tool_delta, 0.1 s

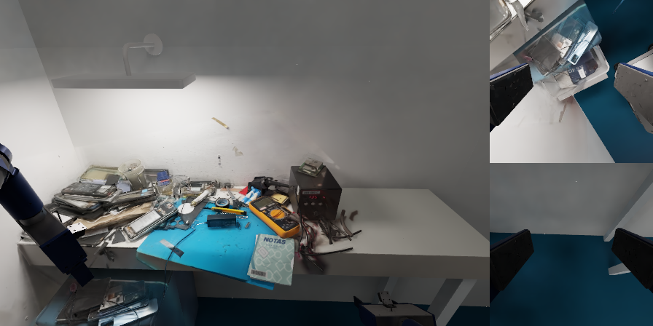R 403 748 458, 2 66 75, 100 -3 -1, 86. L -385 445 354, -4 98 18, 83 14 -54, 86. Base. Head 0 28. Camera 536, 0 46 89, 100 1 0

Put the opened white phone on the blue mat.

L500500500 B509504490
